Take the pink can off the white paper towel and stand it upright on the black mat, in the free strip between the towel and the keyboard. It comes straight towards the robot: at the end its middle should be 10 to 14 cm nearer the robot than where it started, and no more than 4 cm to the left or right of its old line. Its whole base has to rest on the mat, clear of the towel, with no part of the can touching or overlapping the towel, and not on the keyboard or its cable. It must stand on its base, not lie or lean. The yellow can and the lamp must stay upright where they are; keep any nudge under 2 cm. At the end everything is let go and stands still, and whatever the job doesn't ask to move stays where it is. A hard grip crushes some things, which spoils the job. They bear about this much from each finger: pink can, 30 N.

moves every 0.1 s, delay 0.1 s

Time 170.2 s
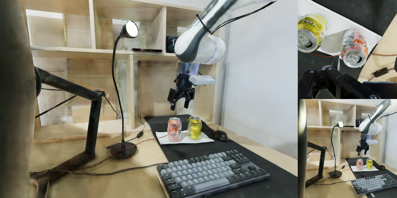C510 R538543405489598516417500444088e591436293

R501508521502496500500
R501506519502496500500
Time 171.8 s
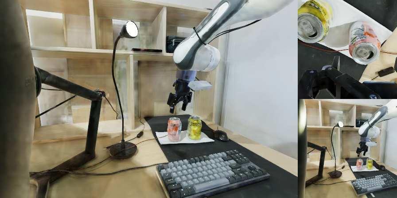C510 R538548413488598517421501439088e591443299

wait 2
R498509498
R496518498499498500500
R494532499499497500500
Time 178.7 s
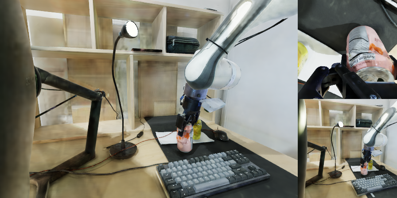C510 R541565386486598513426498433067e595435293

R506510499503501500500
R504505501503501500500
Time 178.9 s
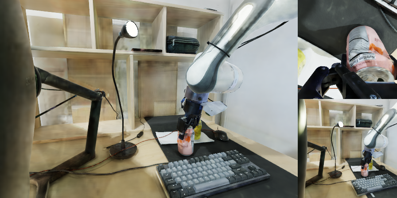C510 R542568385486598513426498433067e595435293

R504502501503500499500
R504501500
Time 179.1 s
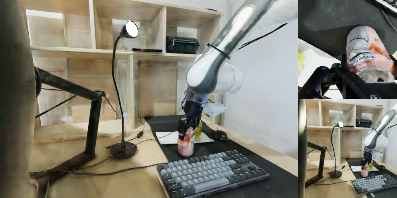C510 R542569385485598513425498433067e595436294

R504500500503500499521
R504500500503500499521
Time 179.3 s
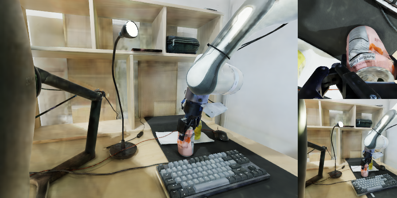C510 R542569385485598513425498433068e595436294

R504500499502500499520
R503500498502500499511
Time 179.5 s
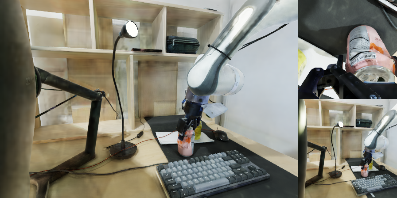C510 R542569386485598514425498434081e595436294

R502499498
R501498498
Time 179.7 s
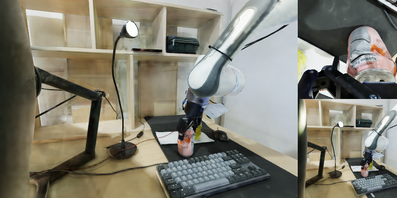C510 R543569386485598515425499434088e595436294

R500497499
R501496499
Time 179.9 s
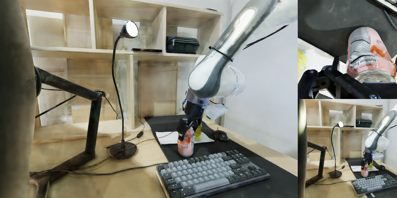C510 R543569385486598516425500433088e595436293

R501497500
hold
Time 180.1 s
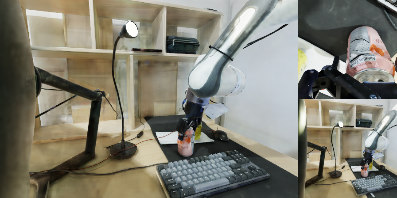C510 R543569385486598516425500433088e594435293

hold
hold
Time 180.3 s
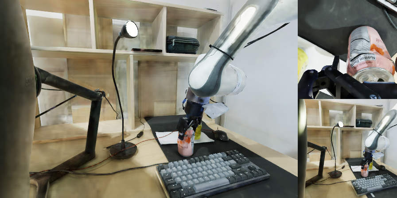C510 R543568386486598516425500434088e594435293

R501492498
R502483497
R504466494
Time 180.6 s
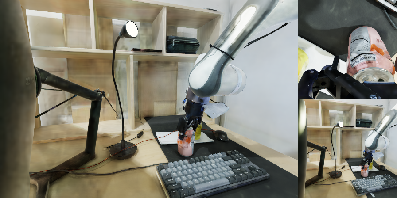C510 R543568386486598517425501434088e594435292

R507453490
R509443485
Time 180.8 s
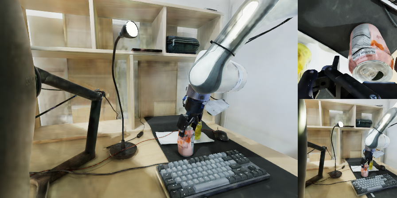C510 R543564386486597518425502434088e595433290

R510439483497499500500
R508456484496498500500
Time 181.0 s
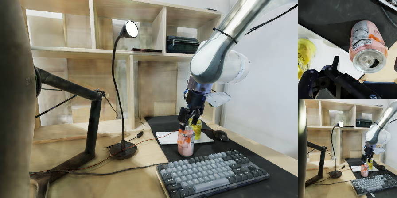C510 R544555386487597519424502435088e595429285

R505475486496498501500
R502492489496498501500
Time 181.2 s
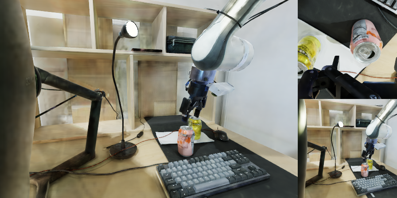C510 R546547384488597519424503435088e596425280

R500501492497498502500
R499503494497497502500
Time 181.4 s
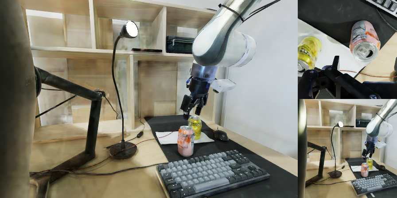C510 R546546383488598519424503435088e596424278

R498502496497497502500
R499500498498498502500
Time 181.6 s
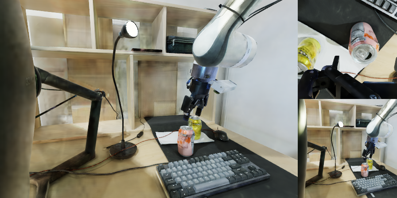C510 R546547382488598517424502435088e596424278

hold
hold
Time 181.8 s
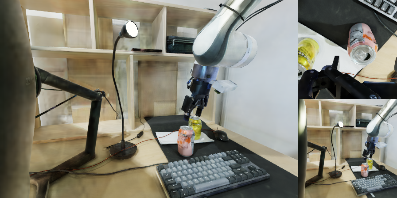C510 R547547382487598516425501434088e597424278

hold
R498500501
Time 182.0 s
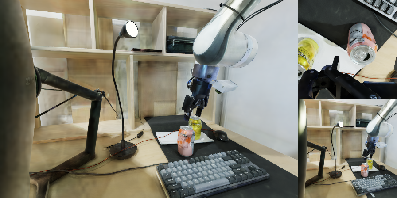C510 R547547382486598516425500434088e597424278

R498500501
R499500502
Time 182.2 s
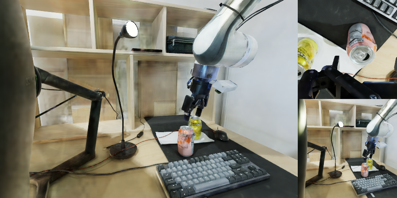C510 R546547381486598516425500433088e597424278

R499500502
R499500502
R499500502
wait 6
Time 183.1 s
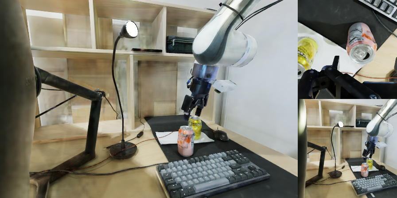C510 R546546382486598516425500433088e597424278

hold
hold
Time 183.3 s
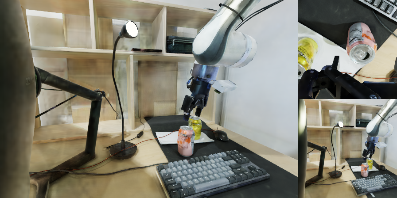C510 R546547382486598516425500433088e597424279

hold
hold
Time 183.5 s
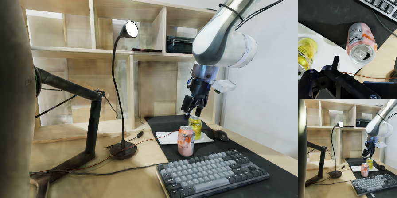C510 R546547382486598516425500433088e597424279

hold
hold
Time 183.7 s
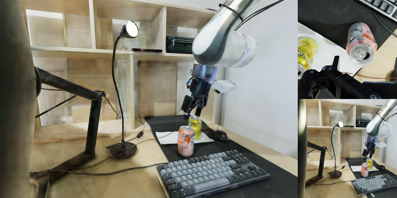C510 R546547382486598516425500433088e597424279

hold
hold
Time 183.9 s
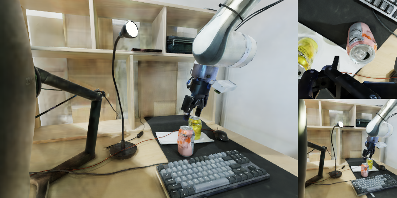C510 R546547382486598516425500433088e597424279

hold
hold
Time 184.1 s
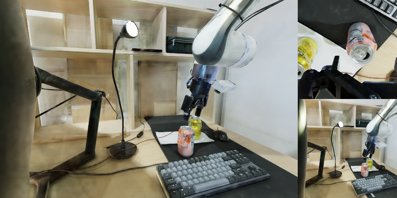C510 R546547382486598516425500433088e597424279

done
